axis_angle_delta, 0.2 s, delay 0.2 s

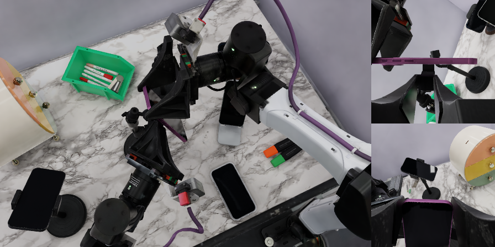R 362 -51 343, 14 99 5, 94 -11 -31, 71. L 316 -52 273, 58 -80 11, -35 -37 -86, 22. Camera 121 -16 853, 30 -15 -94, -41 -91 1

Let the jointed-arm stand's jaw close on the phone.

right position: 1.4 1.0 -1.3; rotation: -0.32 0.04 0.95 1.6; gripper: 3.1
left position: 0.0 0.0 0.0; rotation: 0.78 0.62 0.07 0.1; gripper: 0.0
